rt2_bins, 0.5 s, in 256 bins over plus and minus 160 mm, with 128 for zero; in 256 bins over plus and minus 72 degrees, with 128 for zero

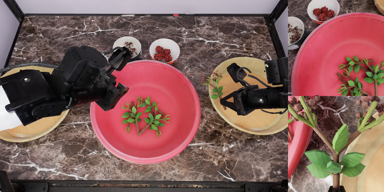R 278 -251 92, 28 57 -77, 50 -77 -39, 6. L 273 78 205, 52 -45 -73, -67 -74 -2, 47. Camera -2 2 706, 44 1 -90, 1 -100 -1

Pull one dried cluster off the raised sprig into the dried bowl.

0 123 149 129 134 112 171 255 122 57 117 126 128 92 125
